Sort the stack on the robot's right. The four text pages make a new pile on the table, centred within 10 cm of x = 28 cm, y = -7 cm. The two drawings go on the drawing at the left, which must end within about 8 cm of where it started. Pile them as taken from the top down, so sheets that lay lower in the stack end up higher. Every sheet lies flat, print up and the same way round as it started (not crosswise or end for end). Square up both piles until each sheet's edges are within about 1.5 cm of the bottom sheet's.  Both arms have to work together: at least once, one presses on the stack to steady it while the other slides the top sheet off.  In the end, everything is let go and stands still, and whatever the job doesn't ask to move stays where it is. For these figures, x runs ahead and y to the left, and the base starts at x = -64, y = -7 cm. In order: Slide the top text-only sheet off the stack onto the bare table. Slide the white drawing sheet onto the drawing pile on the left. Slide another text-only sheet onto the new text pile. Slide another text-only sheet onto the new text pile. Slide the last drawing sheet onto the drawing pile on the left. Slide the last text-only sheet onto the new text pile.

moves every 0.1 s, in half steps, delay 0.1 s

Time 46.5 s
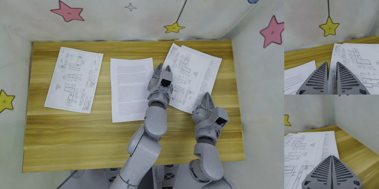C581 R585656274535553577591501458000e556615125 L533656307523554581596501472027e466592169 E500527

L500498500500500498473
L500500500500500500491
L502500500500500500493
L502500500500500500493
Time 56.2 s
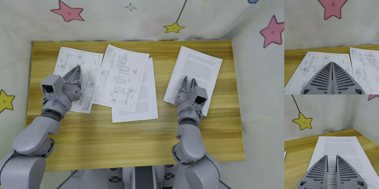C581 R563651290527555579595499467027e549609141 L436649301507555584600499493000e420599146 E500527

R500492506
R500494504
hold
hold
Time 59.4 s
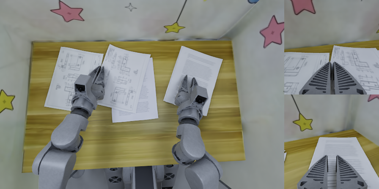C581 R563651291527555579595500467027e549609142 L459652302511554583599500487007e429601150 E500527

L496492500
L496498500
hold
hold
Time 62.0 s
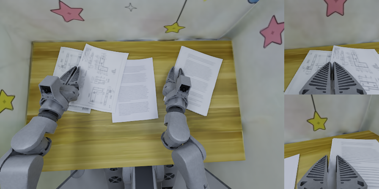C581 R549655303520553583597502475027e549606150 L433652301508554584600500491007e418597145 E500527

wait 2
L480500497500498500493
L458500496
L442500493
L440500493500496500493
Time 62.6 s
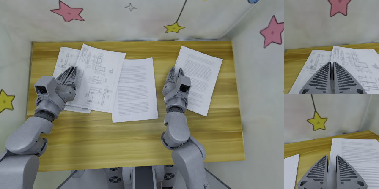C581 R549655303520553583597502475027e549606150 L427651300508554584600500491007e416597144 E500527

L440500495
L444502496498496502493
L440500495
L442496495
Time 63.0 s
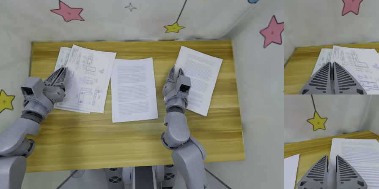C581 R549655303520553583597502475027e549606150 L415652299505555583600500494007e412594143 E500527

L440504495502498500493
L442510497
L452518496
L458518498
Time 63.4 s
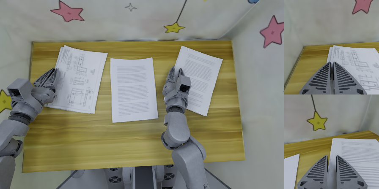C581 R549655303520553583597502475027e549606150 L405655298505554584600499494007e410592143 E500527

L474508501
L488500501
L496496502
hold
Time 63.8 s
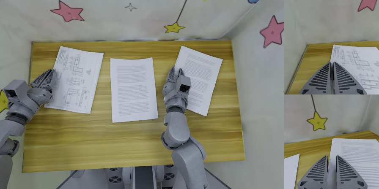C581 R549655303520553583597502475027e549606150 L403655298505554584600500494007e409591143 E500527

hold
hold
hold
hold
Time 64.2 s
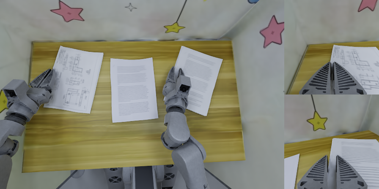C581 R549655303520553583597502475027e549606150 L403655298505554584600500495007e409591143 E500527

hold
R500500500500500500473 L500500500500500500519
R500500500500500500473 L500500500500500500519
R500500500500500500491 L500500500500500500516
R500500500500500500493
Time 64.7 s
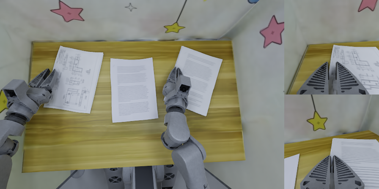C581 R549655303520553583597502475008e549606150 L403655298505554584600500495025e409591143 E500527

R500500500500500500493
R500500500500500500493
hold
R498478498 L502480498
R498458498 L502462496
R480464493500496500493 L511460480
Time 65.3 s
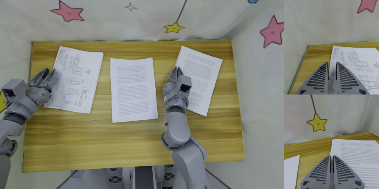C581 R548650303520552583597502476008e548606150 L403650298504553584600500494025e408592140 E500527

R468478491500494500493 L517470467
R445494482498492500493 L535472441
R427504475498488500493 L543468422
R429506475498488500493 L545478426
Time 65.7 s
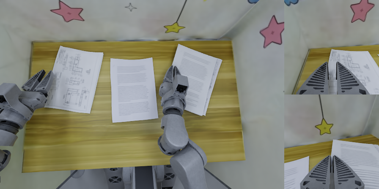C581 R539647301516552584598502481008e547606149 L407642289504553585600501495025e407593134 E500527

R439508475498490498493 L539488440
R465506484498494498493 L521496467
R490506492 L511504486
R502504496 L504504494
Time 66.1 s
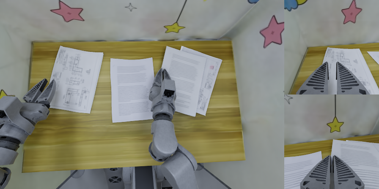C581 R530648299512552585599502485008e545606147 L412640282504554584600501494025e408596127 E500527

R502504496 L504502496
R502504496
R502504496
R502502498
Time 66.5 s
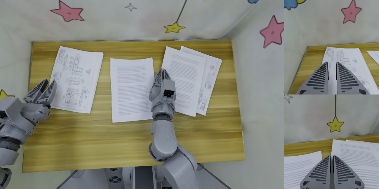C581 R530648298512552584599501485008e545606147 L412640282505554584600500494025e408596126 E500527

hold
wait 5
R528500507500504500493
R555500516500508500493
R569500521500512500493
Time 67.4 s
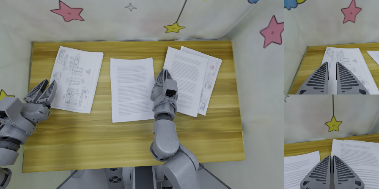C581 R538649300516553583598501481008e546606148 L412640282505554584600500494025e408596126 E500527

R571498523500512500493
R555502520502508502493
R539506518502506502493
R518520511
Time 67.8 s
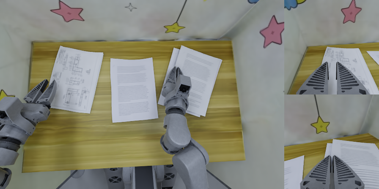C581 R549651302521553582597501475008e548606150 L412640282505554584600500494025e408596126 E500527

R504528508
R498518506502500500521
R496504504502500500521
R494496504502498500517
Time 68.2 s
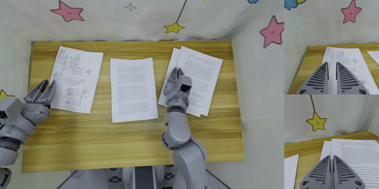C581 R550654303521553582597501475026e549606151 L412640282505554584600500494025e408596126 E500527

R494496504
R494496504
R496496502
hold
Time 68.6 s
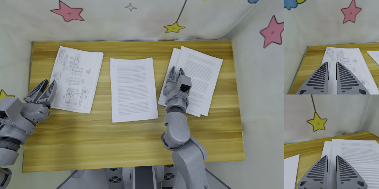C581 R549654303521553583597501475027e549606151 L412640282505554584600500494025e408596126 E500527

R498504502
R500508502
R500508500
hold
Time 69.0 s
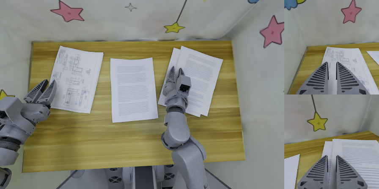C581 R549655303520552583597501475027e549606151 L412640282505554584600500494025e408596126 E500527

hold
hold
R500500498500500500473
R500500498500500500473
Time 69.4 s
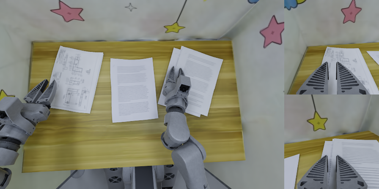C581 R549655303520552583597501475008e549606151 L412640282505554584600500494025e408596126 E500527

R500500500500500500491
R500500500500500500494
R500500500500500500494
R500500500500500500494
R498480498
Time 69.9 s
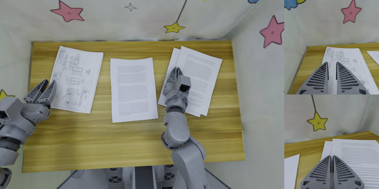C581 R549654303520552583597501476007e549606150 L412640282505554584600500494025e408596126 E500527

R498460498
R482466493498498500494
R468478489498496500494
R445490484500492502494
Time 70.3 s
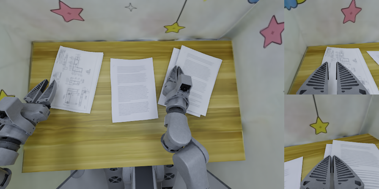C581 R544648302519552583597501478007e547606149 L412640282505554584600500494025e408596126 E500527

R429498479500488502494
R433506477498490500494
R439506479498490500494
R467504487
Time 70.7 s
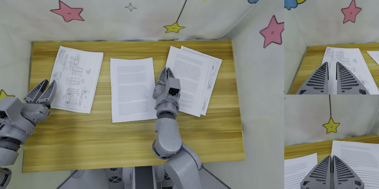C581 R532647299512552585599502484007e546606147 L412640282505554584600500494025e408596126 E500527

R492504494
R500504496
R500504496
R500504498
hold
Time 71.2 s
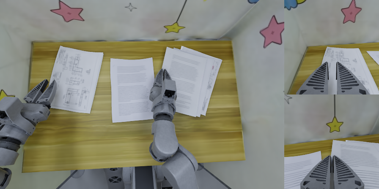C581 R531648298512552584599502485007e545606147 L412640282505554584600500495025e408596126 E500527

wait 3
R474500493500496500494
R449500484500492500494
R429502479500488500494
R427500479500488500494
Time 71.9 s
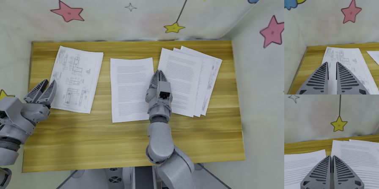C581 R523648296508552585599501490007e544606145 L412640282505554584600500494025e408596126 E500527

R425500479500488500494
R425502477500488500494
R425504477498488500494
R425502477498488500494e498500498
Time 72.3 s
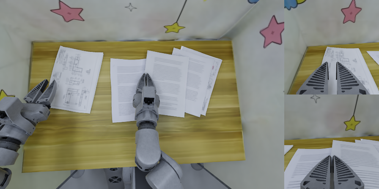C581 R505648291499553585600501500007e542606143 L412640282505554584600500495025e408596126 E500527

R425500479500486500494e500500500
R435496485502488500494
R431494483502488500494
R425492483502488500494
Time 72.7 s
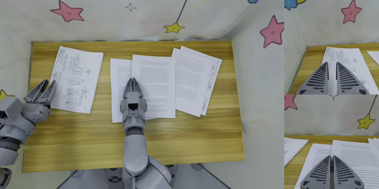C581 R490649286492553584600501509007e540605143 L412640282505554584600500495025e408596126 E500527

R427494485502490502494
R429496485502490502494
R438506487502494502494e496494510
R448518490502496500494e497494512
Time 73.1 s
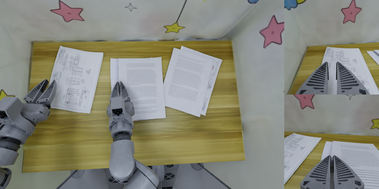C581 R476651282486553584599501516007e537604143 L412640282505554584600500495025e408596126 E500527

R470520499
R476520499
R484508499
R494498502
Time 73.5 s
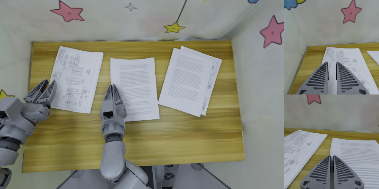C581 R472655281486553583599501516007e536603143 L412640282505554584600500495025e408596126 E500527

R498492504
R500492504
R500492504
R500494504
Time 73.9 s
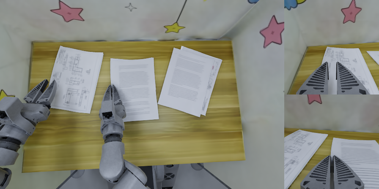C581 R472655281486553584599501516007e536603143 L412640282505554584600500495025e408596126 E500527

R500496502
hold
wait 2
R500500500500500500522
R500500500500500500522
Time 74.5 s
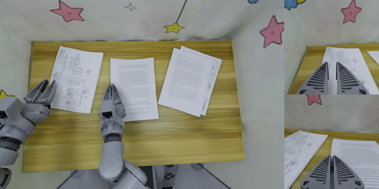C581 R472654281486552584599501516010e536603144 L412640282505554584600500495025e408596126 E500527

R500500500500500500518
hold
hold
hold
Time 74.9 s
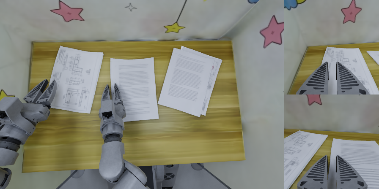C581 R472653282486552584599501516027e536603144 L412640282505554584600500495025e408596126 E500527

hold
R504482500
R506464502
R524476505498504500500
R544492510498508500500
R577502519498512500500
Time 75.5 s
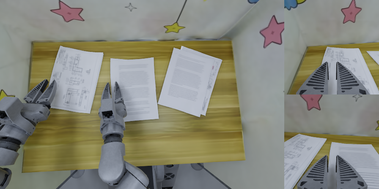C581 R476648283488552585599501513027e537603144 L412640282505554584600500495025e408596126 E500527

R605508525498514500500e536518504
R623510527498518500500
R631510530498520500500
R629510530498518500500
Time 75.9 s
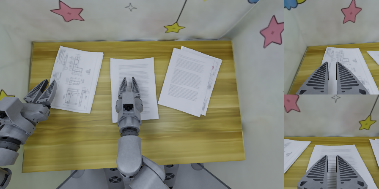C581 R502648291500552586600502499027e544606145 L412640282505554584600500495025e408596126 E500527

R629508530498518498500
R629508530498518498500
R627508530498518500500
R613506527498516500500e508498508
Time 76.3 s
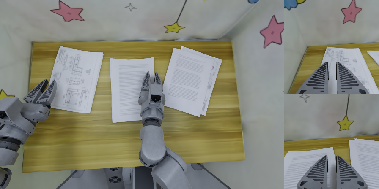C581 R525649297510552585599501487027e548607147 L412640282505554584600500495025e408596126 E500527

R593504522498514500500e500496508
R550518510498508502500
R532530505
R520532503
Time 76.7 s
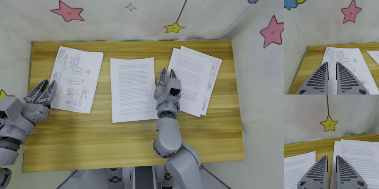C581 R539652300516552584598501481027e549607149 L412640282505554584600500495025e408596126 E500527

R512536501
R504526498
R500512498
R498504498
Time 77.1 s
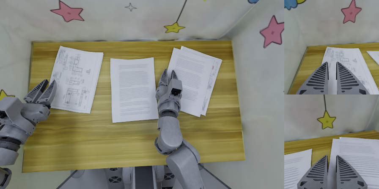C581 R540655300516552584598501480027e550607149 L412640282505554584600500495025e408596126 E500527

R498504498
R498504498
R498504498
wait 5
R500500500500502500473
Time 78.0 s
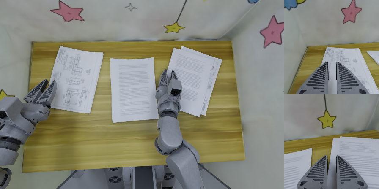C581 R540655300516553584598501481027e550607148 L412640282505554584600500495025e408596126 E500527

R500500500500502500473
R500498500500500500491
R502498500500500500493
R500498500500500500493
